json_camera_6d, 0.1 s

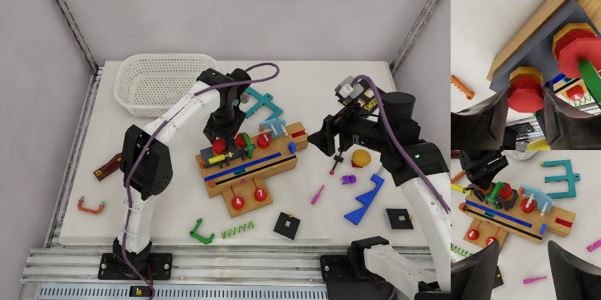R 225 -48 795, -64 -34 69, 73 -55 40, 61. L -12 -22 972, 7 39 92, 90 37 -23, 39. Camera 958, -1 -50 -86
{"right": {"position": [0.225, -0.048, 0.795], "rotation": [-0.245, -0.762, -0.599, 0.730, -0.552, 0.404], "gripper": 0.061}, "left": {"position": [-0.012, -0.022, 0.972], "rotation": [0.429, -0.843, 0.323, 0.900, 0.370, -0.229], "gripper": 0.039}}

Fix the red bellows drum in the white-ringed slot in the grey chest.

{"right": {"position": [0.225, -0.048, 0.795], "rotation": [-0.245, -0.763, -0.598, 0.731, -0.551, 0.402], "gripper": 0.061}, "left": {"position": [-0.012, -0.022, 0.972], "rotation": [0.429, -0.843, 0.323, 0.900, 0.370, -0.229], "gripper": 0.059}}
